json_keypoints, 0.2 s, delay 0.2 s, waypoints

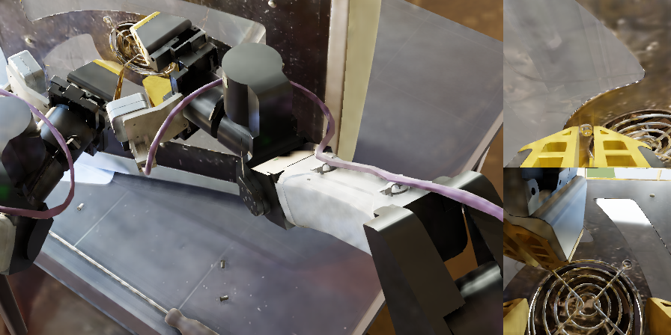R 391 59 275, 67 74 -2, -1 4 100, 76. L 403 105 238, 90 -43 4, -12 -17 98, 6. Camera -189 -67 833, 61 1 -80, 1 -100 0
{"right": {"points": [310.4, -30.0, 277.0, 391.5, 57.2, 226.7, 390.1, 60.9, 322.6]}, "left": {"points": [294.3, 155.9, 233.3, 401.2, 102.6, 250.2, 404.3, 107.0, 225.2]}}

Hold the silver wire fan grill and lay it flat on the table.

{"right": {"points": [309.7, -30.3, 276.8, 390.8, 57.2, 230.3, 389.4, 60.3, 319.7]}, "left": {"points": [283.2, 157.7, 233.7, 390.5, 104.9, 247.7, 391.0, 104.4, 227.7]}}
